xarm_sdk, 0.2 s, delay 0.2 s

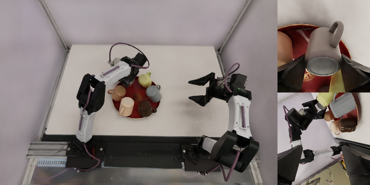R 252 -237 232, 55 71 -45, -47 -18 -87, 86. L 409 95 89, 44 35 -83, 82 -54 21, 69. Camera -181 16 939, 50 1 -86, 2 -100 0
right.set_servo_cartesian([252.4, -237.1, 232.4, -117.3, 13.3, -44.5])
right.set_gripper_position(849)
left.set_servo_cartesian([408.7, 95.0, 89.1, 166.0, -31.5, 64.2])
left.set_gripper_position(679)

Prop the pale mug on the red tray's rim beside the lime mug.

right.set_servo_cartesian([252.4, -237.1, 232.4, -117.2, 13.2, -44.4])
right.set_gripper_position(850)
left.set_servo_cartesian([411.1, 92.4, 80.1, 165.0, -32.6, 64.7])
left.set_gripper_position(501)
